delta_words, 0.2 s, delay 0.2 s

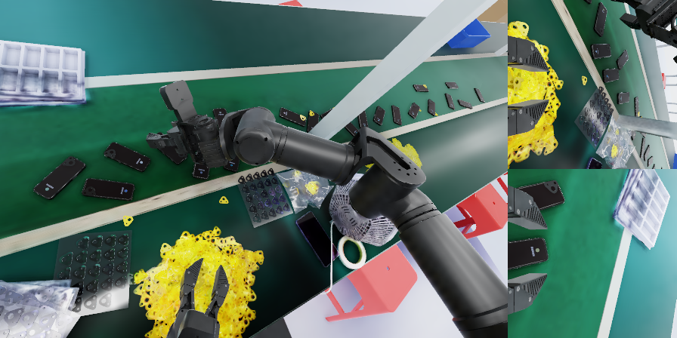R -36 620 379, -43 78 46, 72 0 69, 65. L 113 607 31, 25 56 79, 95 0 -30, 42. Camera 691, 31 85 42, 94 -34 0

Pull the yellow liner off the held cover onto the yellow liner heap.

R right 0 tipaway 0 open 1 L left 1 up 6 near 2 tipaway 0 open 1
